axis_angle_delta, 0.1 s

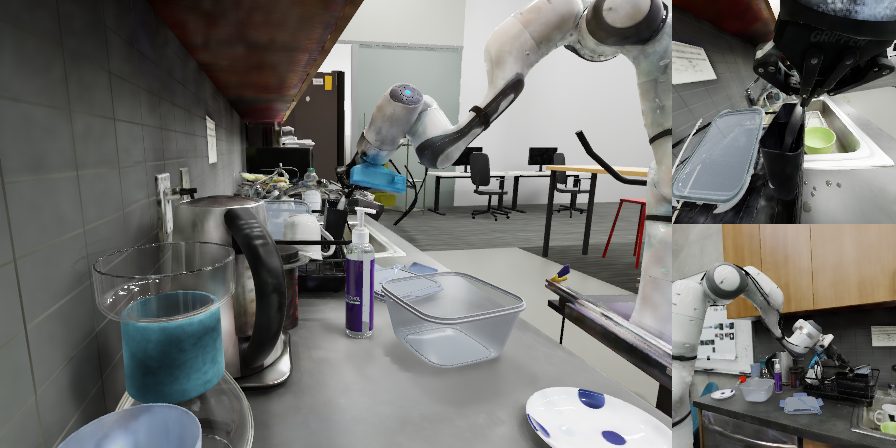R 625 -351 185, 31 -66 -69, -95 -23 -21, 3. Camera 701 722 304, -4 -98 -19, -100 4 0

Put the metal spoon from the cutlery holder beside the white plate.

position: -0.3 -0.4 0.8; rotation: 0.24 0.87 -0.43 0.3; gripper: 0.0
